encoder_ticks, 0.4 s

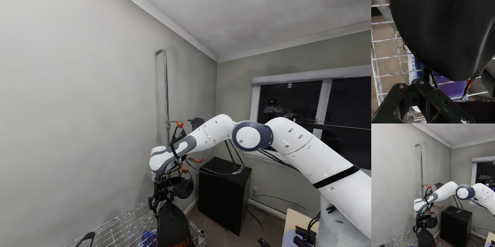R joints 11 50 10 -80 9 113 25, 599 276 65, -35 18 -92, 20 97 11, 70. Camera 139 564 633, 70 -70 -16, -71 -71 0
2179,2616,2162,1140,2151,3330,2338,70

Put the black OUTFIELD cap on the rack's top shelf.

2183,2645,2160,1147,2143,3374,2329,50
